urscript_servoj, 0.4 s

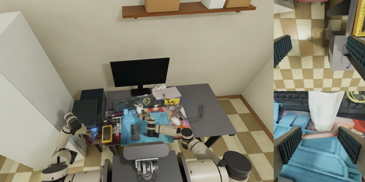R joints 160 -111 -11 42 33 -52 -104, 600 -35 70, 70 17 -69, 22 -97 -2, 55. L joints -123 -72 119 -117 -45 131 -50, 384 438 124, -1 -4 -100, -1 -100 4, 76. Camera -122 31 1206, 66 -3 -75, -8 -100 -3
servoj([2.7864, -1.9287, -0.1883, 0.7335, 0.5805, -0.9070, -1.8176]) # right
rq_move(70) # right
servoj([-2.1547, -1.2524, 2.0736, -2.0374, -0.7771, 2.2835, -0.8640]) # left
rq_move(0) # left

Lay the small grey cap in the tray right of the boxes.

servoj([2.7805, -1.9372, -0.2051, 0.7108, 0.5869, -0.8892, -1.8135]) # right
rq_move(88) # right
